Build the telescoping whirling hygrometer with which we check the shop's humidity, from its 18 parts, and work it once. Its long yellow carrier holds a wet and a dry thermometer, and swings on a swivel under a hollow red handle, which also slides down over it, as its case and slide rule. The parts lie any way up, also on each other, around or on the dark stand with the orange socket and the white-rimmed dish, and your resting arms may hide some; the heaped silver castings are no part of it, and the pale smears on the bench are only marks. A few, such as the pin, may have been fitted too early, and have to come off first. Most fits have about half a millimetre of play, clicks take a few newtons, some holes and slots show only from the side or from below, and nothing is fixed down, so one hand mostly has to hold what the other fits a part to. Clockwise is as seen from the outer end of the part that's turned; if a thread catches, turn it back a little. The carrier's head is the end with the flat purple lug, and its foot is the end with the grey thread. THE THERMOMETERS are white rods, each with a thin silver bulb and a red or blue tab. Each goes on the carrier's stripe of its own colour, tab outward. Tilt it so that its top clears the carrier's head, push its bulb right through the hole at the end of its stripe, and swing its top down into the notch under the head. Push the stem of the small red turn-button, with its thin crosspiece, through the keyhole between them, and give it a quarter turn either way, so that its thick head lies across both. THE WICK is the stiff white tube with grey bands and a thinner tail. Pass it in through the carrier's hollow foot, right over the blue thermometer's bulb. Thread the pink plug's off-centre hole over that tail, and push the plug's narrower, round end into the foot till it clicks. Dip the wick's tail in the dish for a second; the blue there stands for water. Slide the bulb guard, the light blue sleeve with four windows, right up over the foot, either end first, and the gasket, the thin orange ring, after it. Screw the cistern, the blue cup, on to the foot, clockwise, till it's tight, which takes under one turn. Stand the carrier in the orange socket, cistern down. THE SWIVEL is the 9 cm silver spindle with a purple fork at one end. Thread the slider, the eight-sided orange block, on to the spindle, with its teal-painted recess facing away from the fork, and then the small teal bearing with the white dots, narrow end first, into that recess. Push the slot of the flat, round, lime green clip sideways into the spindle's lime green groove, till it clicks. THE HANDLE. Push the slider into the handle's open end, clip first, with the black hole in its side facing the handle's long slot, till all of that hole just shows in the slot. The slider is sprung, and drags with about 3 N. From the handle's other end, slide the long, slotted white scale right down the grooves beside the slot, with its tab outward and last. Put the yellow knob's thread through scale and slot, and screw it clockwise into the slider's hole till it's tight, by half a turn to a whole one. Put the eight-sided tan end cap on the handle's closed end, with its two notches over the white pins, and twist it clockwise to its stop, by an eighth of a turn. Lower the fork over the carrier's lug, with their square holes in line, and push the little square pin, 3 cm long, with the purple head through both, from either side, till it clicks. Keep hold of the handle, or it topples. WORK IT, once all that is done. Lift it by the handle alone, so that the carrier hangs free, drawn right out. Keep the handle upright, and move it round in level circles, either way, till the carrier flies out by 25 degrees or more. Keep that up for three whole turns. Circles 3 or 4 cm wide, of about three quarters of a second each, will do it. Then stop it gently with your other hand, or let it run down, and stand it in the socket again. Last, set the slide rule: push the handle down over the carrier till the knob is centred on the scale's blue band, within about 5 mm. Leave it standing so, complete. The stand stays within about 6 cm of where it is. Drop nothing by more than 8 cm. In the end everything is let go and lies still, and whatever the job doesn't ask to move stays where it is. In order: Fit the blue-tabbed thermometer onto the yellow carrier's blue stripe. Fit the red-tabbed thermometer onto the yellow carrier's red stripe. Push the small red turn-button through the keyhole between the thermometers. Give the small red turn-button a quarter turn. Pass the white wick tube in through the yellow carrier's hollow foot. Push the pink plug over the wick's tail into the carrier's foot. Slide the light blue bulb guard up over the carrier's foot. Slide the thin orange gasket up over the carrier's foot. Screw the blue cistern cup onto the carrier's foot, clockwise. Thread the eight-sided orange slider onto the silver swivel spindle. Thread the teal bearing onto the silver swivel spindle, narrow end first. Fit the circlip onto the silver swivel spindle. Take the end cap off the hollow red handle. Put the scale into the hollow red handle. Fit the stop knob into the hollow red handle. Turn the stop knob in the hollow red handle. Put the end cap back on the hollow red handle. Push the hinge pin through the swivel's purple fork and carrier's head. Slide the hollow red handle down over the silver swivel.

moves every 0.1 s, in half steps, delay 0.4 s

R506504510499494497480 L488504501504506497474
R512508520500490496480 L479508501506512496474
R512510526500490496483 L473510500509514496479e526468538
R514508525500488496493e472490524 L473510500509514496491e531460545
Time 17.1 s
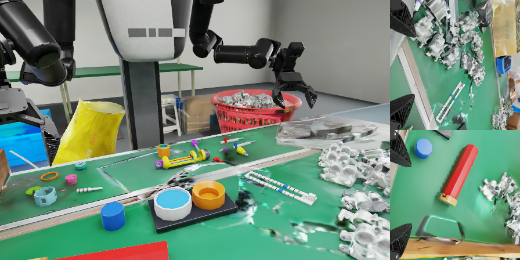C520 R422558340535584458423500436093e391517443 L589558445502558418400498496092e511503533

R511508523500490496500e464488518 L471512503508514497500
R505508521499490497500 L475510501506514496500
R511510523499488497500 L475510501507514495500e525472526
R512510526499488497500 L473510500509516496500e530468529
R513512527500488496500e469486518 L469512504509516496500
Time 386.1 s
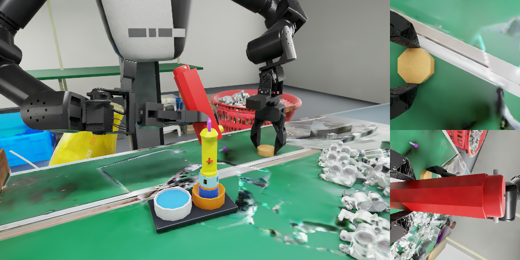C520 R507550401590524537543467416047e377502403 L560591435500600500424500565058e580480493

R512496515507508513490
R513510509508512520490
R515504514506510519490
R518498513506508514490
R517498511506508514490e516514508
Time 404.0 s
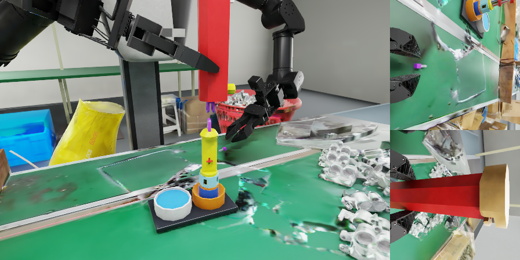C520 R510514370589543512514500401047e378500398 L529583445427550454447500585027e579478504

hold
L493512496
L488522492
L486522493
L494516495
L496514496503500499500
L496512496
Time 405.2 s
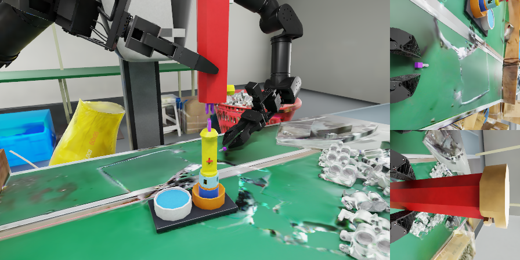C520 R510514370589543512513500401047e378500398 L526588444427550454447499585027e577483502

L500504496500498500490
L502502496500498500490
L502500496500500500493
hold
hold
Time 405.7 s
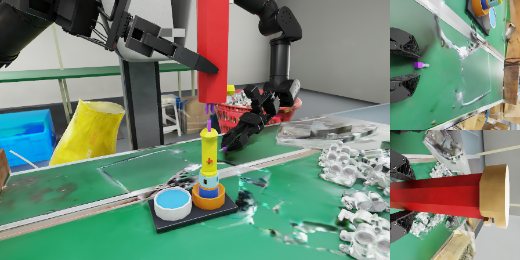C520 R510514370589543512514500401047e378500398 L525590443427550454447499585025e576484501

hold
hold
L501500498500500500482
L500500500500500500482
L500500500500500500489
L500500500500500500492
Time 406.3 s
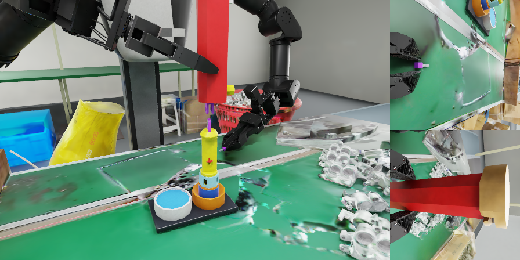C520 R510514370589543512514500401047e378500398 L525590443427550454447499585018e576485501

L500500500500500500492
L500500500500500500492
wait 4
R500506500500502500490
R499512497
R498516499500502500490
R500514500
R499512502
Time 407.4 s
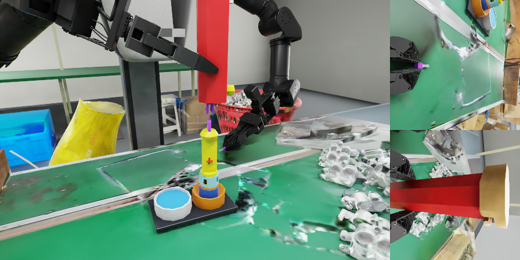C520 R510514369590543512513500401047e378500399 L525590443427550454447499585009e576485501

R500510500
R499512502
R499512502
R499512502
R500512500
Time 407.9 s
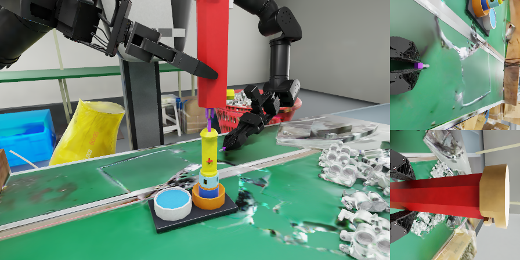C520 R510516369590543511512500401047e378501400 L525590443427550454447499585009e576485501

R499512502500502500490
R499512502
R499512502
R500510500500502500490
R499512502
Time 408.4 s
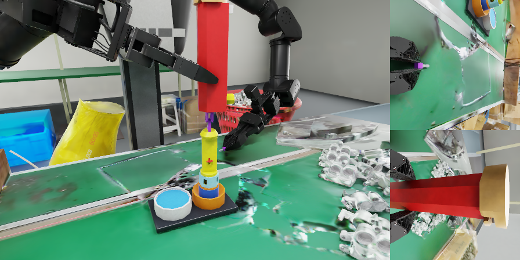C520 R510519369590543510511500401047e378501401 L525590443427550454447499585009e576485501

R501510503
R501508503
R501506503
hold
hold
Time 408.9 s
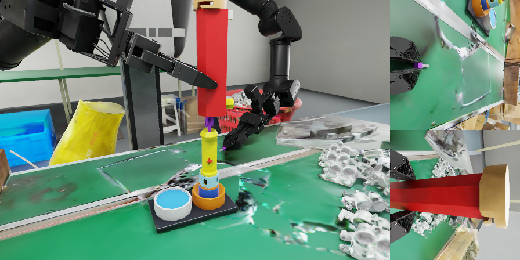C520 R510521369590543509510500401047e377502402 L525590443427550454447499585009e576484501

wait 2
L501470494497500501492
L499438488496502500492
L499426457487506498492
L494428428479508498492
L492428409478510500492
L498430407479512498492
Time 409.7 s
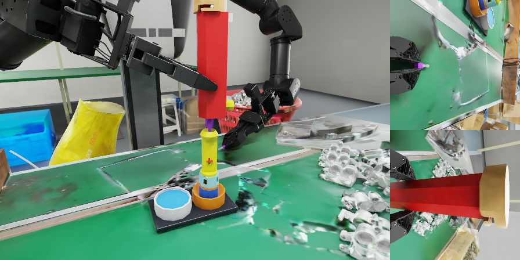C520 R510522369590543509510500401047e377502402 L524587442426550455447499585009e577483501

L504426403479514501492
L504426403483516503492
L507428401487514504492
L513430403488516505492
L516430405492518507492
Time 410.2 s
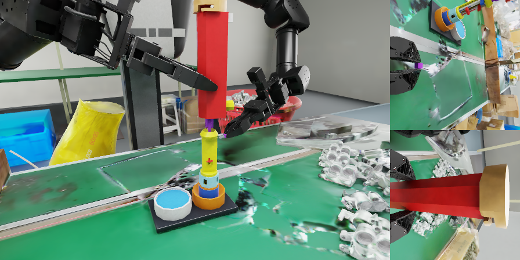C520 R510522369590543509510500401047e377502402 L523568422421542455457515589009e581477498

L520430403496518509492
L519440413499516506492
L518452424502514505492
L514460431506514505492
L513466430509514504492
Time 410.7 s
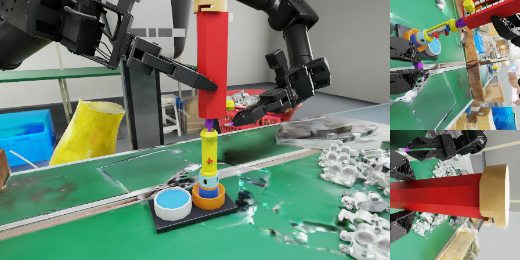C520 R510522369590543509510500401047e377502402 L526550399412534466471518594009e581479485

L506476427512514499492
L498486425513514496492
L496488451506508496492
L488494461504506496492
L487506464510508494492
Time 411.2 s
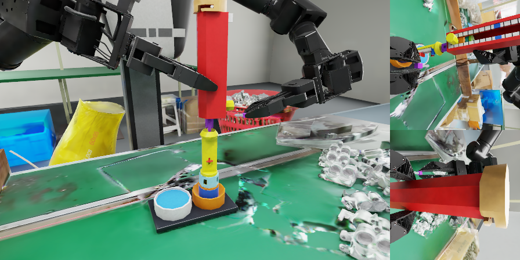C520 R510522369590543509510500401047e377502402 L529542383407533481483509598009e576482467

L476502459508508493492
L486502475504504496492
L487500491
L482502495
L479500498
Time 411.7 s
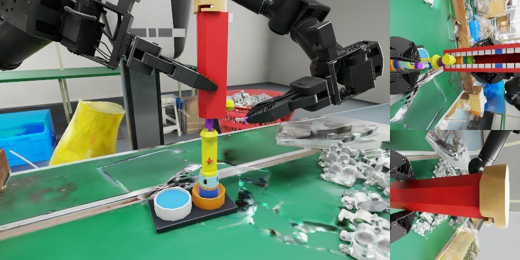C520 R510522369590543509510500401047e377502402 L526541371408538491491502600009e571482453

L485502499
L488502501501502498492
L491502500
L489500499
L487500498
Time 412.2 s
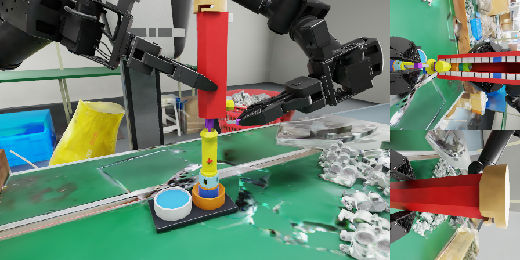C520 R510522369590543509510500401047e377502402 L522540369408538492492501600009e569482450

L487500498
L494500499
hold
hold
hold
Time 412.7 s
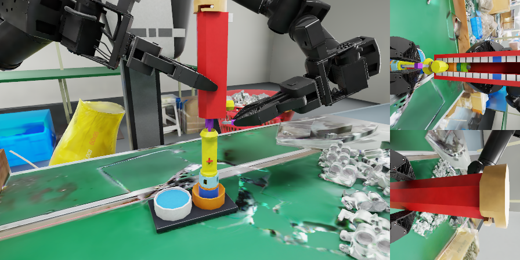C520 R510522369590543509510500401047e377502402 L519541369408539493493501600009e569482450

R498498499 L493502501501500503492
R498494499 L486504502499500506492
R498494499 L487504503499500506492
R498496499 L489502504
L489498499
L491498500
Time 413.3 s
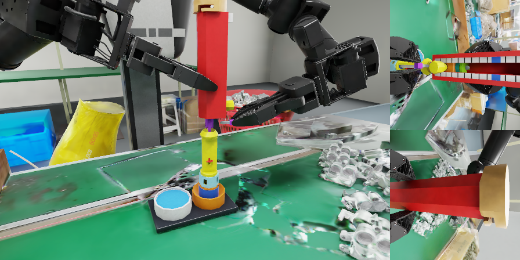C520 R510521369590543509510500401047e377502402 L518541369408538493493501600009e569482450

L493502501
L493502501
L493502501
L493502501
L493502501
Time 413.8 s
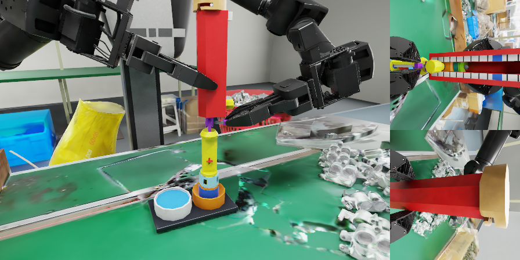C520 R510521369590543509510500401047e377502402 L515541369407536493493501600009e568483450

L495500502
L496502503
R500502500 L496502503
L495502502
L495502502
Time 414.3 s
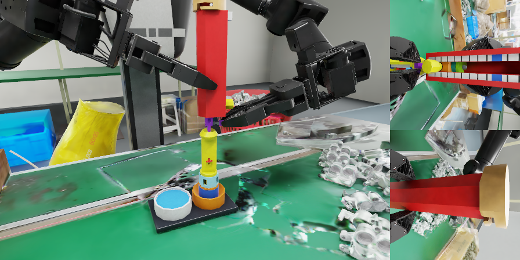C520 R510521369590543509510500401047e377502402 L513541369407536493493501600009e568483450

R502502501 L495504502
L495504502
R502502501 L495504502
R500502500 L495504502
R500502500 L495504502
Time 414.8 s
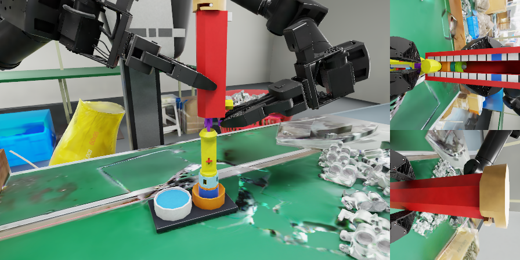C520 R510521369590543509510500401047e377502402 L512541369407536493493501600009e568483450

R500502500 L495504502
R500500500 L496500503
R500498500 L498498504
R500496500 L501498503
R500494500 L502496501
R501494498 L502496501
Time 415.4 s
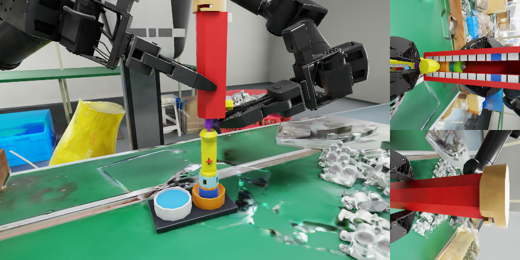C520 R510521369590543509510500401047e377502402 L511541369407536493492501600009e568483450

R501496498 L503496499
R501496498
hold
hold
hold
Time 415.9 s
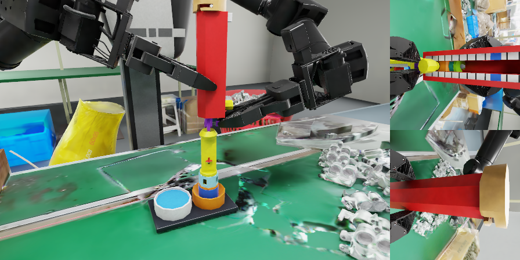C520 R510521369590543510510501401047e377502402 L511541369407536493493501600009e568483450

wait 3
L496500500501500503492
L491500500
L485502499500500504492
L485502499
L484502501
L487500500
L488500501
L493502501
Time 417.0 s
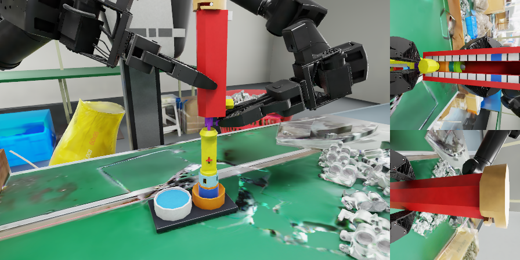C520 R510521369590543509510500401047e377502402 L510541369406534493492500600009e568483450

L496502500
L497502501
hold
hold
hold
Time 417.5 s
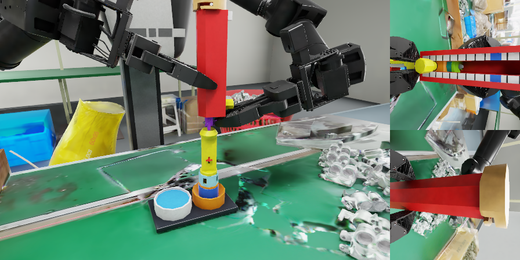C520 R510521369590543509510500401047e377502402 L509540368406534493492500600009e568484450

hold
hold
hold
L500500500499500502514
L500500500499500502508
L500500500500500500505
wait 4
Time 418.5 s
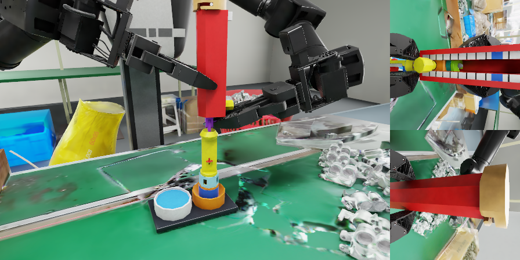C520 R510521369590543509510500401047e377502402 L509541369406533493493500600016e567484450

hold
L521502502
L543504504
L559504503
L561504504501498498500
L564500506504492493500
L565492508503490490500
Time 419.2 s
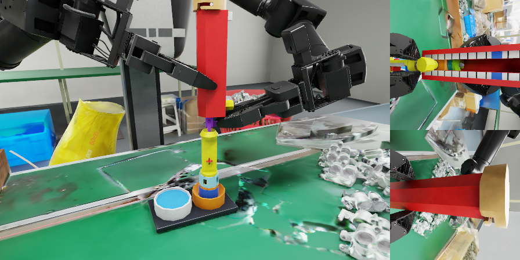C520 R510521369590543509510500401047e377502402 L513541369406533493493501600016e568484450

L570488513503488486500
L567488514504486484500
L566486515504488484500
L566488515505488482500
L564488514505488482500
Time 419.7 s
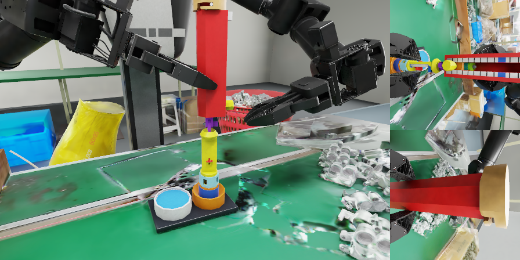C520 R510521369590543509510500401047e377502402 L530541371409540488486499599016e572480454

L565486517504488484500
L564488514504486484500
L566488515504486484500
L538490510503494490500
L532492507502494492500
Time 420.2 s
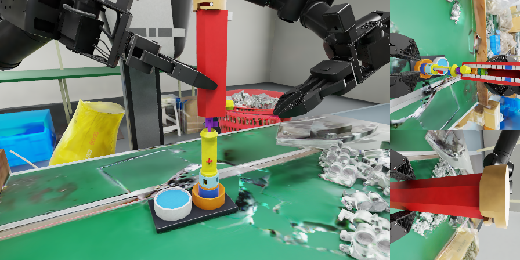C520 R510521369590543509510500401047e377502402 L547538374419554479474498597016e581472465

L534494508503494490500
L542494510503492490500
L522496505501494494500
L516496504500496496500
L517496506503496495500
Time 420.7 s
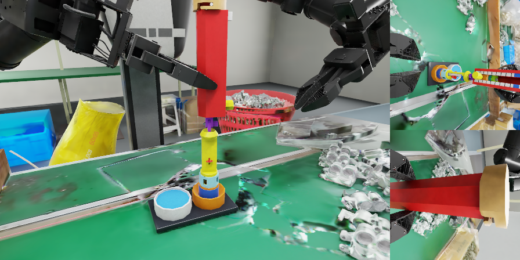C520 R510521369590543509510500401047e377502402 L559536377427563474466499594016e585466471

L520496505503496495500
L514496503
L512498504501498498500
L512498504502498496500
L513498502500498496500
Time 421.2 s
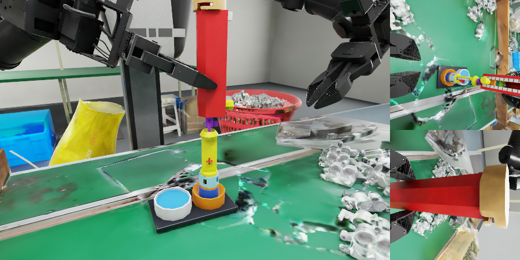C520 R510521369590543509510500401047e377502402 L565534378432567472462500592016e586463475

L511498501
L510498503501498498500
L506498501
hold
hold
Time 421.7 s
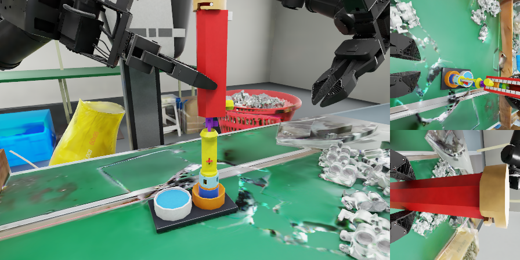C520 R510521369590543509510500401047e377502402 L568534379434569471460500592016e587462476

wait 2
R500484500
R500468500
R504454497
R504454497
R503454499
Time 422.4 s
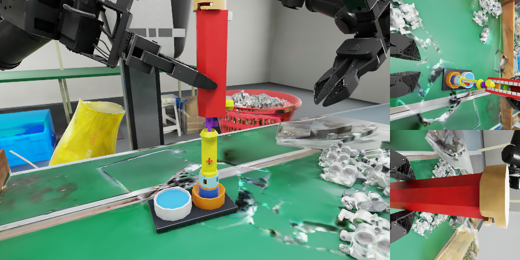C520 R510521369590543510510501401047e377502401 L569534379434570471459500591016e587462476

R501454498
R502470496
R502486496
hold
hold
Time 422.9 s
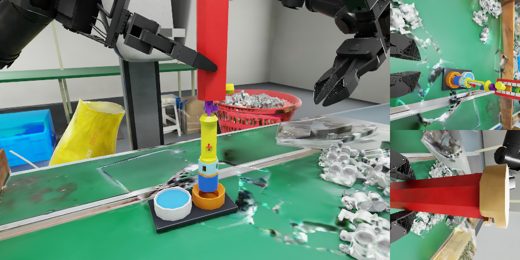C520 R510510370590543510510501401047e379501399 L569534379434570471459500591016e587462476

hold
hold
hold
hold
hold
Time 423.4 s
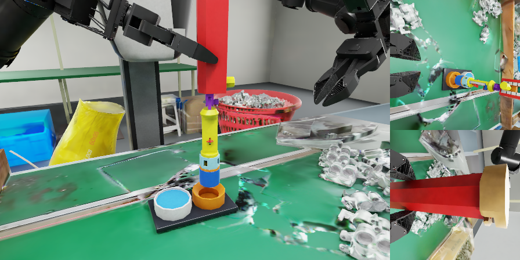C520 R510509369590543509510500401047e379500398 L569534379434570471459500591016e587462476

hold
hold
hold
hold
hold
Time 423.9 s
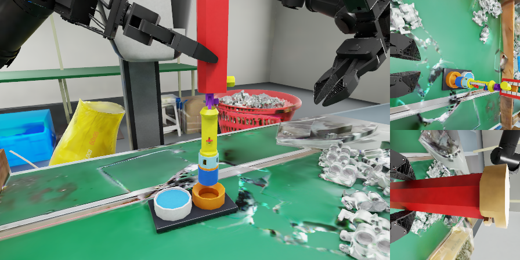C520 R510509369590543509510500401047e379500398 L569534379434570471460500591016e587462476

hold
hold
hold
hold
hold
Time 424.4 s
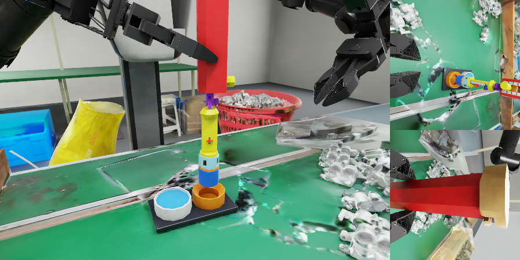C520 R510509369590543509510500401047e379500398 L569534379434570471460500591016e587462476

hold
hold
hold
hold
hold
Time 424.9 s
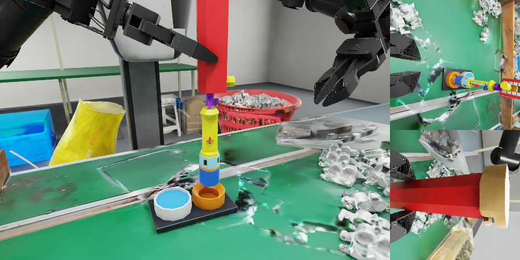C520 R510509369590543509510500401047e379500398 L569534379434570471460500591016e587462476

hold
hold
hold
hold
hold
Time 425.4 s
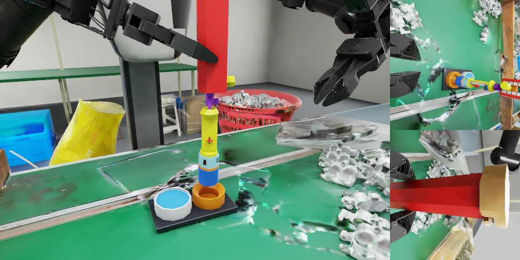C520 R510509369590543509510500401047e379500398 L569534379434570471460500591016e587462476

hold
hold
hold
hold
hold
hold
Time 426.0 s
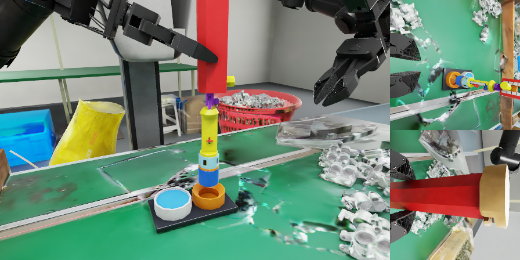C520 R510509369590543509510500401047e379500398 L569534379434570471460500591016e587462476

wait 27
R495500497
R489500495
R493502505504502502490
R500502518509502504490
R516498513505500489490
R525492495499500475490
R505510485487500494490
R489516481473500513490
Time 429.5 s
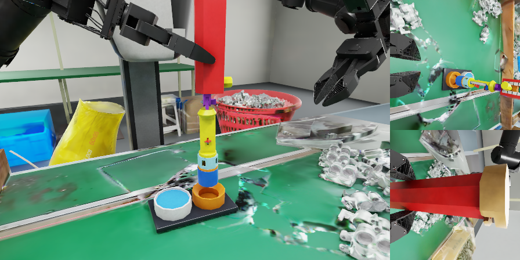C520 R509509370589544510509504401047e379500398 L569534379434570471460500591016e587462476

R481502493487500525490
R477500511512500530490
R497488519521500506490
R515482519526500484490
R519500507511500474490
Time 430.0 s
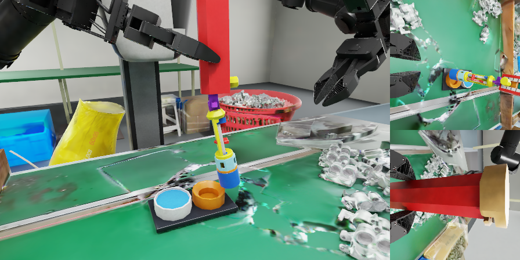C520 R509510368589546506509495401047e379501400 L569534379434570471460500591016e587462476

R520504488488502471490e481530560
R499514484478502495490e485506521
R485518486475502519490
R479500496492500525490
R479496514515500528490
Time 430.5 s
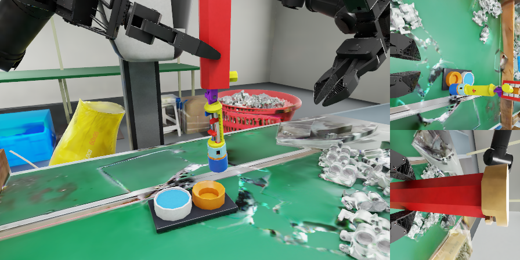C520 R512506369593535509510500400047e382502399 L569534379434570471460500591016e587462476

R501488521523498503490
R521480517522500478490
R518504500506502474490
R516510486484502474490
R497514483476502499490
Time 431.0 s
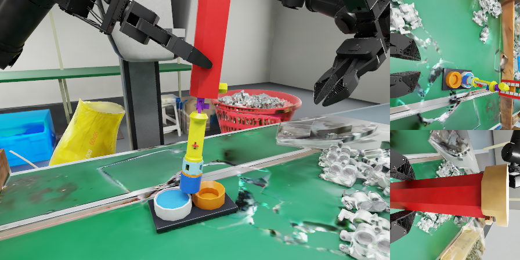C520 R509508370587548511510503401047e382501397 L569534379434570471460500591016e587462476

R480520490478500525490
R479496501496498525490
R483492516518500522490e539496466
R504492520522500500490e530520511
R525482517517500475490
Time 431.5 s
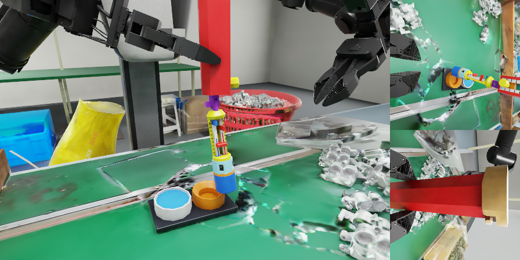C520 R510510367590543506509494401047e381504403 L569534379434570471460500591016e587462476

R516504499500500478490
R511512483484502483490
R493512483480502504490
R478516491486500524490
R480498504500498522490
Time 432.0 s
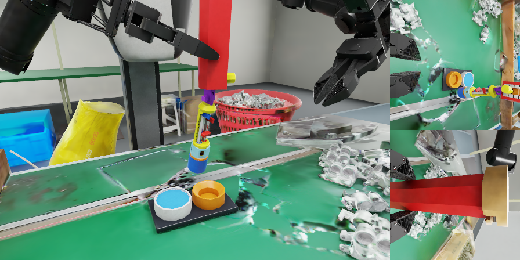C520 R512507370592538511510504401047e384504400 L569534379434570471460500591016e587462476

R488492519519500516490
R507492521521500495490
R525486513513500473490
R516506495496500478490
R506514479479502489490
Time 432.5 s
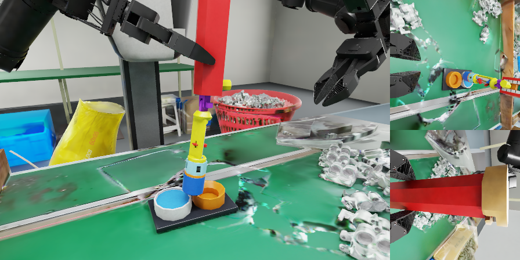C520 R508510369586550509509503400047e383503400 L569534379434570471460500591016e587462476

R490512484481500511490e494492490
R476512495490500529490e508480462
R484492510506500519490
R493490523521500508490
R511496519519500489490
